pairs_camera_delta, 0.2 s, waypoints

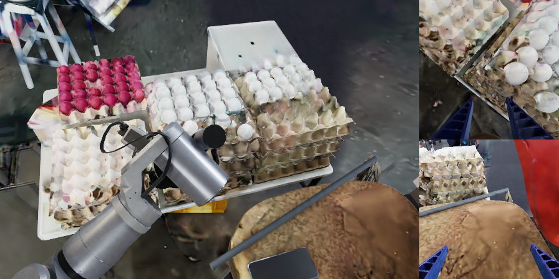R 521 311 658, -16 -59 79, 99 -6 15, 103. L -96 50 742, -25 3 97, 53 -83 16, 43. Camera 953, 6 -59 -80

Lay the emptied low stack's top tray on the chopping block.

L: position x=-10 y=+4 z=-3 rotation rx=+0.1 ry=+0.0 rz=+0.0 grip=-1
